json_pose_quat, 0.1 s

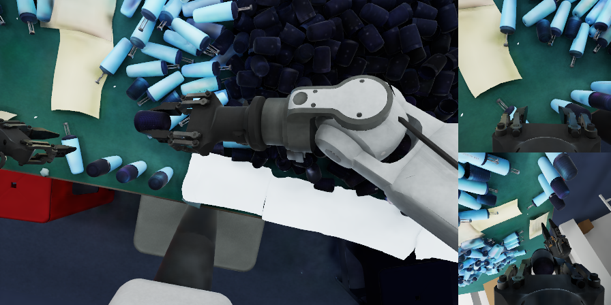R 342 95 264, -16 90 -41, -91 2 41, 36. L 258 295 138, -2 -31 -95, -34 -89 30, 53. Camera 370 -25 721, -11 -3 -99, 20 -98 1
{"right": {"position": [0.342, 0.095, 0.264], "rotation": [0.243, -0.501, 0.673, 0.487], "gripper": 0.036}, "left": {"position": [0.258, 0.295, 0.138], "rotation": [0.158, 0.972, -0.172, 0.017], "gripper": 0.053}}

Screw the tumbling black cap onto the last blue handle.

{"right": {"position": [0.342, 0.086, 0.266], "rotation": [0.261, -0.529, 0.652, 0.476], "gripper": 0.000}, "left": {"position": [0.237, 0.339, 0.104], "rotation": [0.162, 0.985, 0.025, -0.057], "gripper": 0.054}}
